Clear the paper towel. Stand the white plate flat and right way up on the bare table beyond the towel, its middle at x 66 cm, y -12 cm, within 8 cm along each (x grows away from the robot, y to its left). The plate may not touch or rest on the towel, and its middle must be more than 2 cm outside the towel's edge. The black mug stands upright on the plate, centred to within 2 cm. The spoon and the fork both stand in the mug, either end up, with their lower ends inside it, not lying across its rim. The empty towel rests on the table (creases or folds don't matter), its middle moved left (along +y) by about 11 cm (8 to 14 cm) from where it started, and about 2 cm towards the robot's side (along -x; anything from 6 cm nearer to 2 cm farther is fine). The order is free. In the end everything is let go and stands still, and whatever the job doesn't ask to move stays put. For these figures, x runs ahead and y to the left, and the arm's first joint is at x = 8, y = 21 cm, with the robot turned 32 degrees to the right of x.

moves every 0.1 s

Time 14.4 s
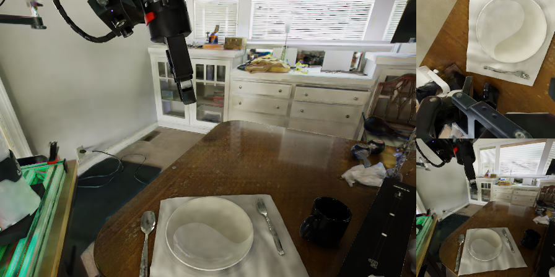C526 R493530345522596482483521596089e367428338

R497513503498496500494
R493525507495492499494
R491538510492488498485
R489545512491486498490
R489545511491486498492
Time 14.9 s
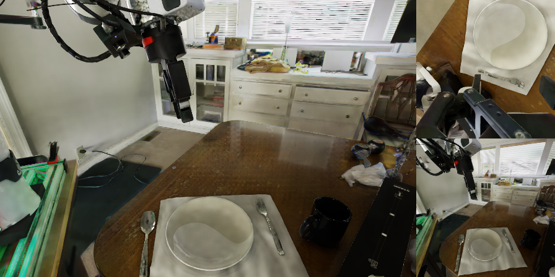C526 R490540348524595479473527592072e369427340

R489544510491487497489
R490544509490487497489
R490545509490487497492
R493533507493490498500
R493534508494490498489
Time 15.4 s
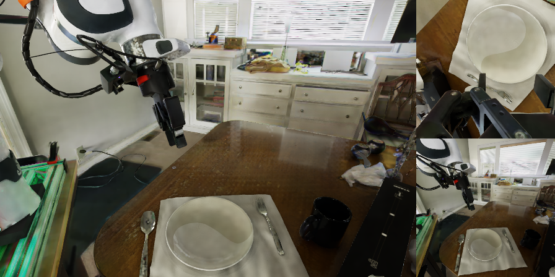C526 R485556352530591473459538583061e377427344

R494535509493489498489
R493541510492487497491
R494534509495490498500
R493536511495490499489
R494538512495490499489
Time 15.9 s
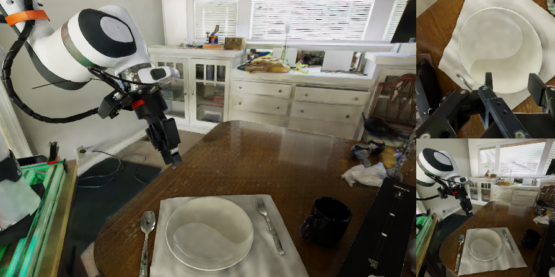C526 R481569354536588468448547571043e388427347

R495541514493488498492
R499533513496491499500
R501534512495491499490
R503532511494491498490
R502532511494491497492
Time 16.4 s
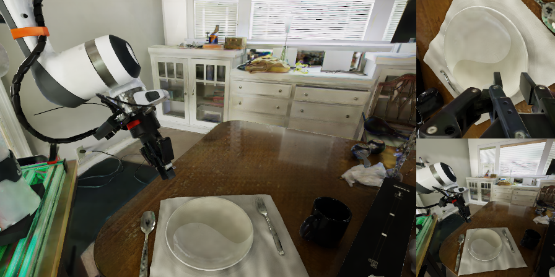C526 R477582357541585467440553560029e402429347

R502530512495492498500
R504522511497494498500
R505518510497495498494
R506514509497495497494
R505512508497495497500
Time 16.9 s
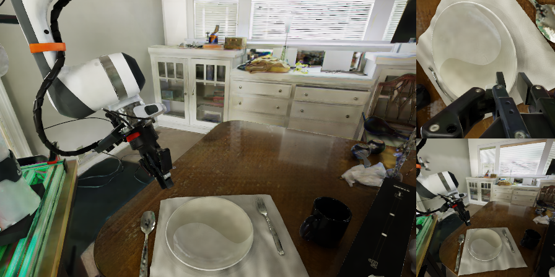C526 R475590359544583466436555553023e413432347

R505511508498496497500
R505510508498496497500
R505509507498496497500
R505509507498496497500
R505508507498497497500
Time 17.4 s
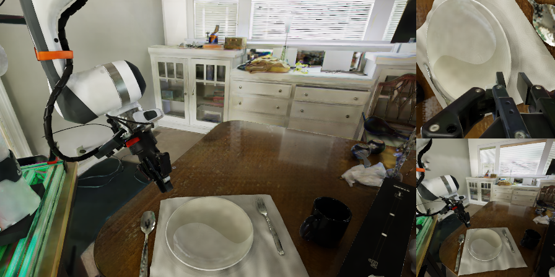C526 R475594360545582466434557548023e418434347

R505505506499498498500
R506503506
R507500505
R507499504500499497500
R507499503500499497500
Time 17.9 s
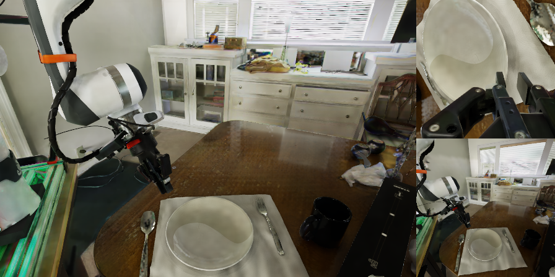C526 R475595361545582466433557548023e420435348

R506499503500499497500
R505499503
R503500503
R502500502
hold
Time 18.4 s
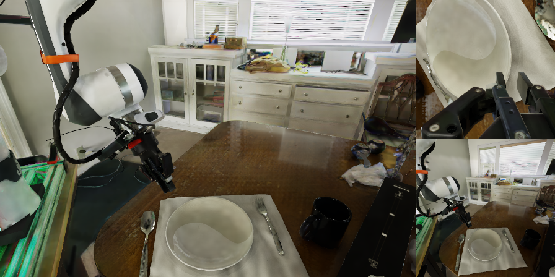C526 R476595362548581466434559547023e420435348

hold
hold
R501504498499500499500
R502508498498500497500
R504514497496500495500
R504519498495500494500
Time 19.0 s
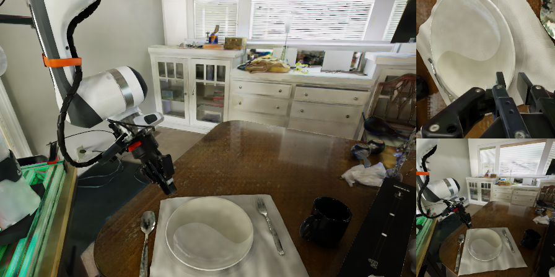C526 R477596361550579464436562546023e422436348

R506524498495500494500
R507527498496500494500
R508528496497500496500
R509526494497501498500
R509523492
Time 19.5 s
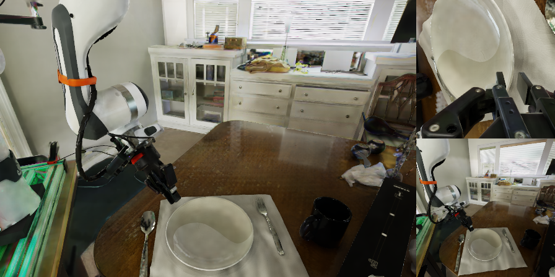C526 R480603360558572461442570542023e434444350

R508518492498501500500
R506514492
R505511492
R504509492
R505509491
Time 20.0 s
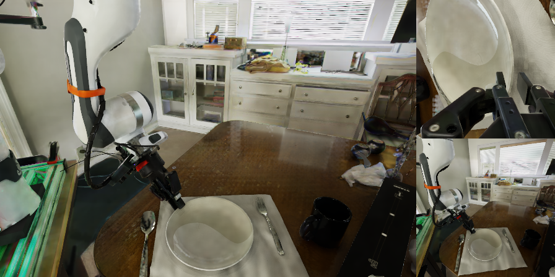C526 R483608359558571460442570541023e439449350

R505509491
R503507492
R501505493
R500503494
R499502494
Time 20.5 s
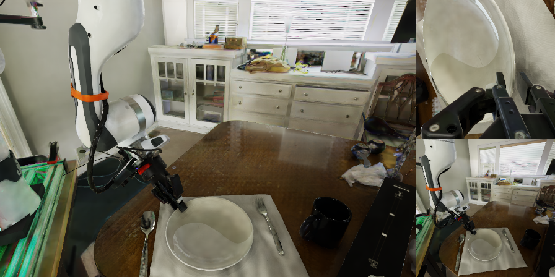C526 R484610358558571459442570541023e441451349

R499501495
R499501497
hold
hold
hold
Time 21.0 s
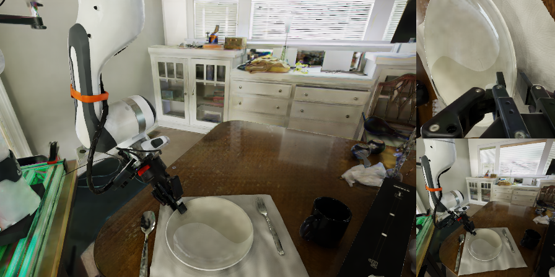C526 R484610357557571459442571541023e441451349

hold
R499500500500500500477
R499500500500500500477
R499500500500500500480
R499500500500500500490
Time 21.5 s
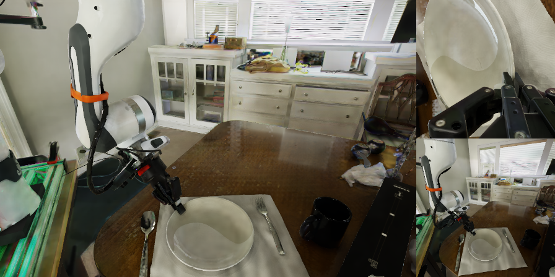C526 R484610357557571459442571541007e441451350

R500500500500500500493
R500500500500500500493
R500500500500500500493
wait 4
R500495499497500496493
R500490499495500492493
R501482499492500488493
R500475499490501485494
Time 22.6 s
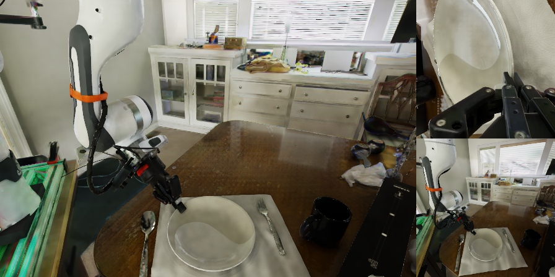C526 R485608356563565456447576537005e441451352

R499469499491502487495
R498466500492502488500
R499471498495502491500
R500474496496502493500
R501477494497502494496
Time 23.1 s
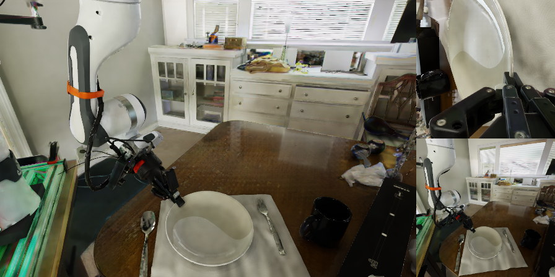C526 R484604358567557453452582532005e440451356

R502477493497502495496
R502478494497502495496
R502478494498502495496
R501480496498502496496
R501485498499501497496
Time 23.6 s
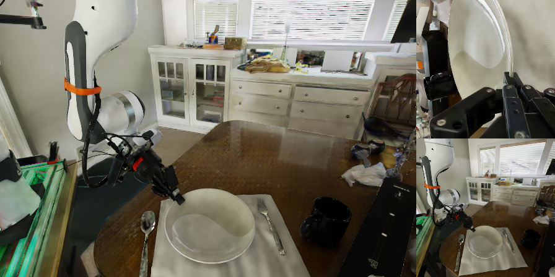C526 R484600357568554451456584531005e438449357

R500491499
R500497499
hold
R500504500
R501504501
R501504501
R501504501
R501504501
R501504501
R501504501
R501504501
R505504513
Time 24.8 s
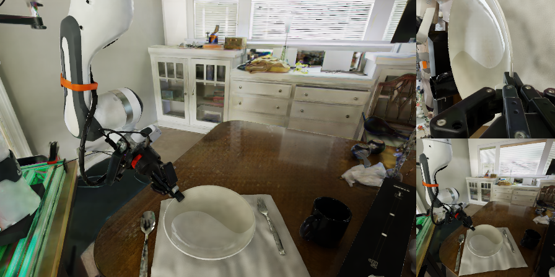C526 R484598356569553451457585531005e437448357

R510504525
R514503537
R517502545
R516502544
R517502544
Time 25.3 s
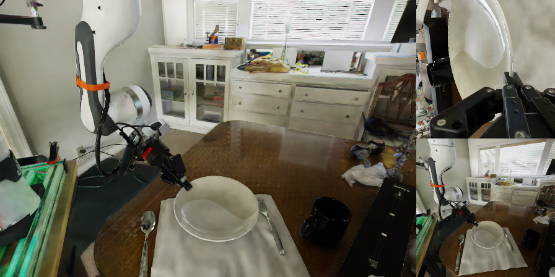C526 R489599369569554451458584533005e438451360

R517503544
R517503544
R518503545497499501496
R519503546497499501496
R519503546
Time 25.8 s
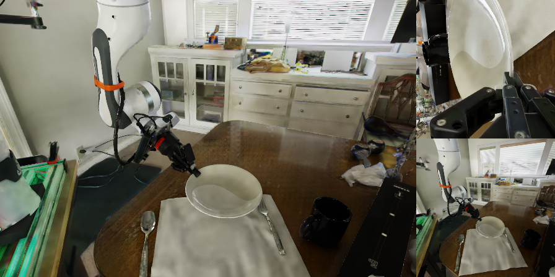C526 R495599384569553452458584533005e440455365

R519503546
R519504547
R519504546
R520504547
R520503547
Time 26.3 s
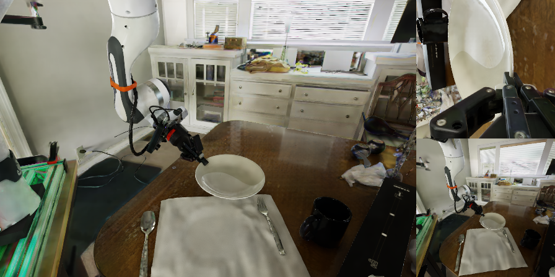C526 R501599403569554452458584533005e443462372

R520503546
R521503547
R521503547
R521503546
R521504547
